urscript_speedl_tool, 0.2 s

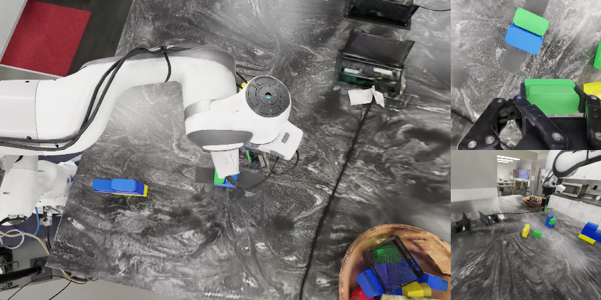R 65 802 192, 0 100 0, -28 0 96, 63. Camera 961, 0 97 23, 100 0 0

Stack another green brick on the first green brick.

speedl(in_tool([0.178, -0.047, -0.064, -0.03, -0.02, 0.49]), a=5)
rq_move(128)
